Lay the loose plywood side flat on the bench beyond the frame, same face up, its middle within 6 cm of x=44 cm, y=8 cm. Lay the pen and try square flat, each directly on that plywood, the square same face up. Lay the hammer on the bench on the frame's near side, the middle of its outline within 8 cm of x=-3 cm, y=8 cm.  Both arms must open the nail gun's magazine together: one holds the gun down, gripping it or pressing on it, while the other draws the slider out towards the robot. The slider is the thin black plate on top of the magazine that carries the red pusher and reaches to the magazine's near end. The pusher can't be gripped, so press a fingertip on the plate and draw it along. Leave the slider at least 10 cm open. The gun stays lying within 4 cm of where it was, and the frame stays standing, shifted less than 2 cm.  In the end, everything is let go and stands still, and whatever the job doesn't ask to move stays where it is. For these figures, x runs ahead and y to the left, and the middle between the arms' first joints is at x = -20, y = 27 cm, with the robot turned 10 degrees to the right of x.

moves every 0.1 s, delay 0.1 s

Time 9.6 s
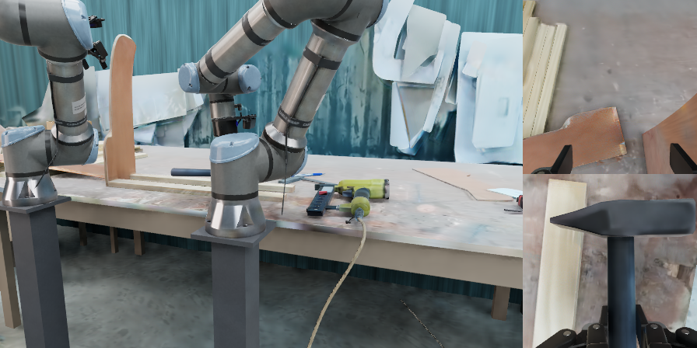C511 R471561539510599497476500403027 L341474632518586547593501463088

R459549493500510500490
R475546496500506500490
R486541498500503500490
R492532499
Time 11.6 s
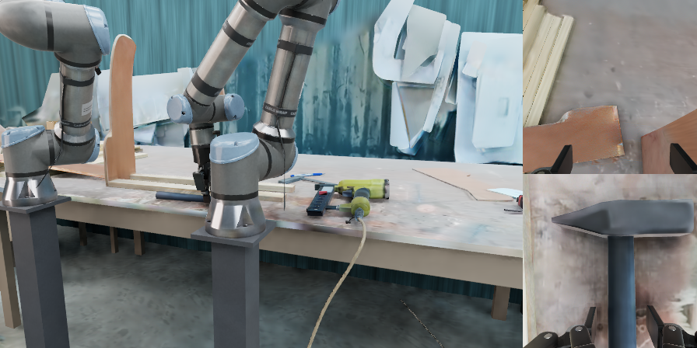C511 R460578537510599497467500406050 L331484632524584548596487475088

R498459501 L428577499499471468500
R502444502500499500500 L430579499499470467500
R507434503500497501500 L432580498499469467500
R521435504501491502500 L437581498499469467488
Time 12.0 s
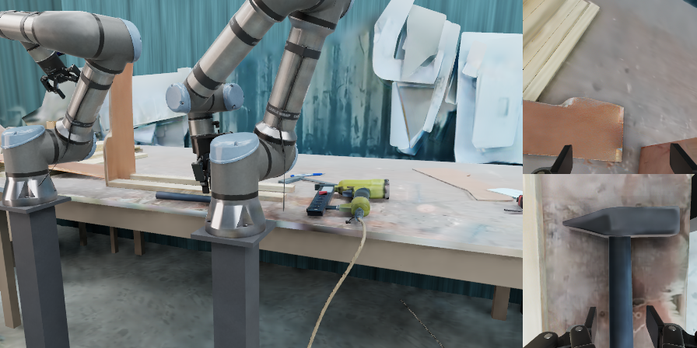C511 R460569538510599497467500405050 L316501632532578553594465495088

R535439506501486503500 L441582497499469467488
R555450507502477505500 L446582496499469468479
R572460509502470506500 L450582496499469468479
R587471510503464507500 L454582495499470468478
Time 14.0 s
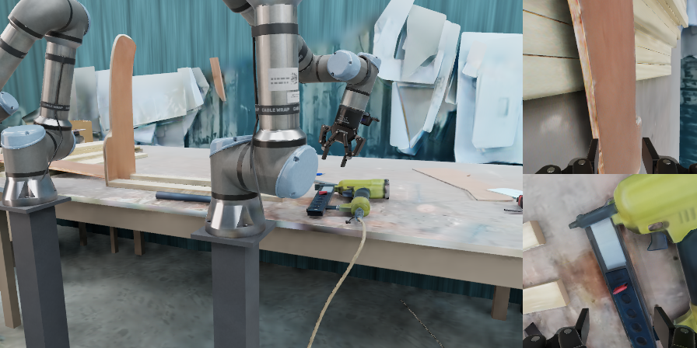C511 R562551537468594505581530450065 L282558630535552578523414546043

R586520472510472513506
R558515479507481509500
R537510486505488506500
R521507492503493504500
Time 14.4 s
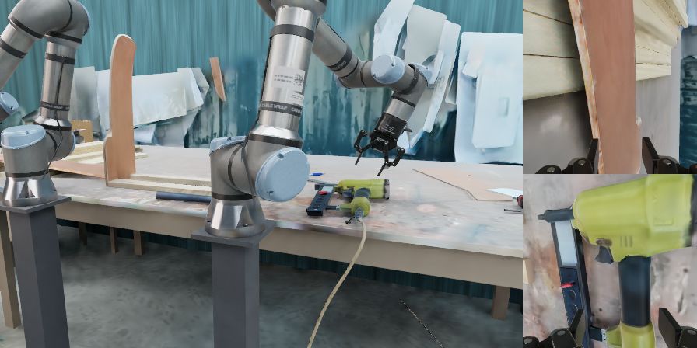C511 R581555530457590504586542472071 L282558630535552578523414546043

R511504495501496502500
R505503497
R502502498
R501502499
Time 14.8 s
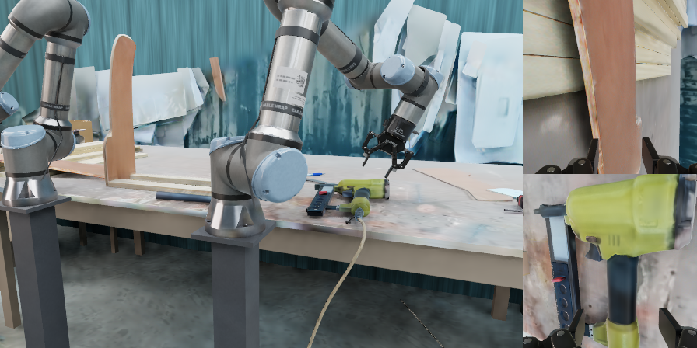C511 R584555530456590504586544475071 L282558630535552578523414546043

R500502499
R500502499
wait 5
L500503501
L500506501502500500500
L501515504504500499500
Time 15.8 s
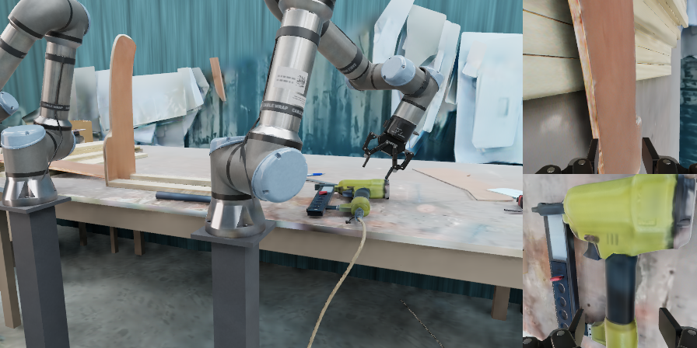C511 R584556529456590503586544475071 L282558630535552578524414546043

L502522506507499497500
L503528508509499496500
L503531511510499495500
L505529514509499496500
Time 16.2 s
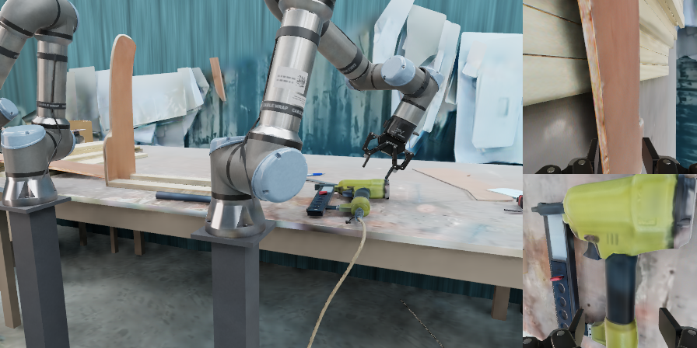C511 R584556529456590503586544475071 L282562631536547581522412542043

L507526517508499496500
L509520521506499497500
L511515524504499498500
L512510526
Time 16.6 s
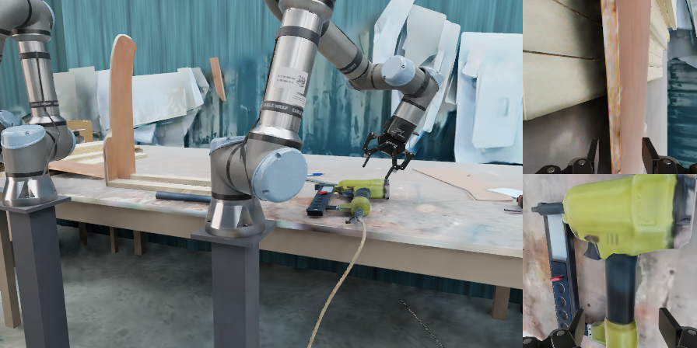C511 R584556529456590503586544475071 L283569636536540584519408536043

L512507527
L511504525
L511503522
L508502516
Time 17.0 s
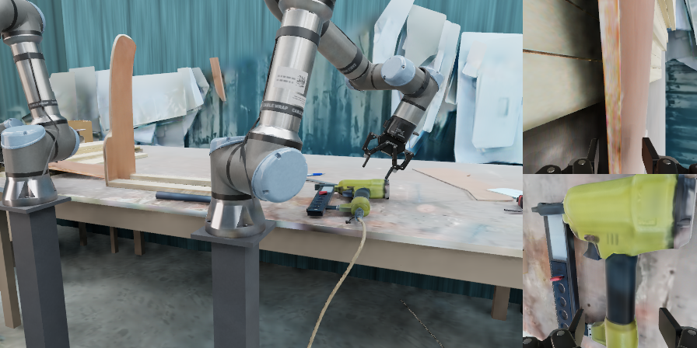C511 R584556529456590503586544475071 L286571642536539585519408535043

L506501511
L504500507500500500493
L503500504500500500493
L502497503500500500485
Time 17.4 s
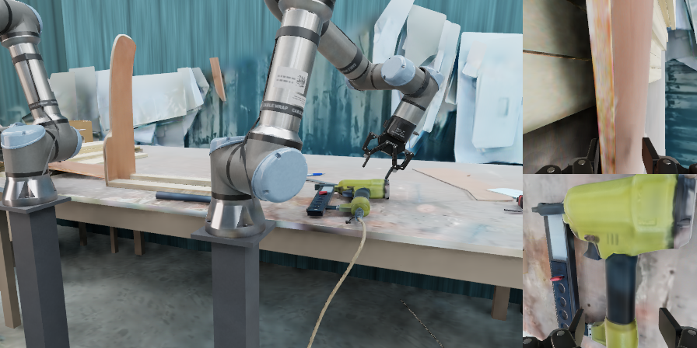C511 R584556529456590503586544475071 L287571645536539585519408535043

L502494503500500499485
L502488504500500499482
L501482505500500499484
L501478505500500500479
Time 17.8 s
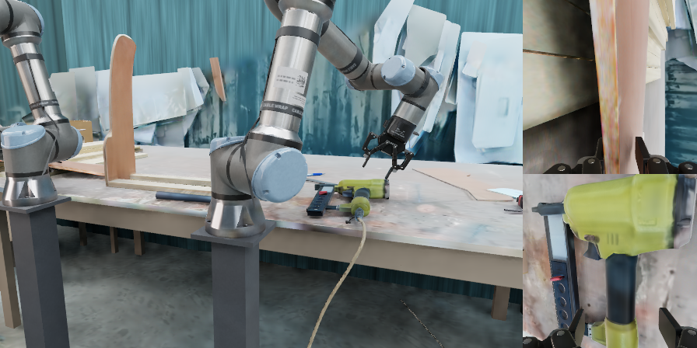C511 R584556529456590503586544475071 L287570645536539584518408535030

L501475505500500500482
L501476504500500500478
L501479504500500500480
L500485502500500500485
